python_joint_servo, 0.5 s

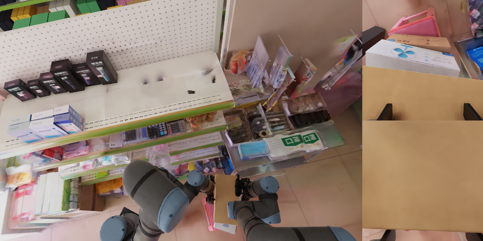R joints -64 -121 -131 -18 106 -83, 414 -161 -396, -14 25 -96, 95 32 -5, 88. L joints -105 -124 -136 0 72 -127, 367 -28 -397, 6 -34 -94, 94 32 -5, 88. Camera 190 -21 868, 37 26 -89, 43 -90 -9
right.servo_j([-1.118, -2.117, -2.292, -0.321, 1.858, -1.444])
right.gripper.move(0.088)
left.servo_j([-1.841, -2.167, -2.382, 0.000, 1.250, -2.214])
left.gripper.move(0.088)

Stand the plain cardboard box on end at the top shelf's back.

right.servo_j([-1.076, -2.018, -2.303, -0.336, 1.864, -1.428])
left.servo_j([-1.819, -2.039, -2.436, -0.014, 1.279, -2.213])
